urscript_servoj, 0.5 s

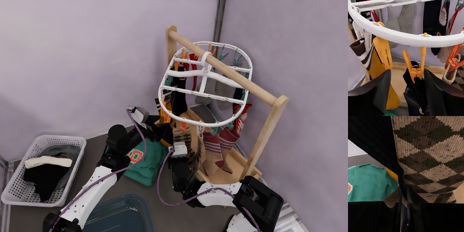R joints 34 79 30 51 48 -2, 377 -211 200, 97 -25 -1, -25 -97 0, 4. L joints -43 120 109 20 25 -5, 417 -178 362, 37 -92 14, -93 -37 3, 50. Camera -121 -16 1013, 62 -24 -74, -38 -93 -1
servoj([0.5902, 1.3820, 0.5268, 0.8890, 0.8399, -0.0362]) # right
rq_move(242) # right
servoj([-0.7571, 2.0903, 1.9035, 0.3483, 0.4312, -0.0885]) # left
rq_move(107) # left

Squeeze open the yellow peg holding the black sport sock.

rq_move(255) # right
servoj([-0.7706, 2.1831, 2.0644, 0.3340, 0.4432, -0.0917]) # left
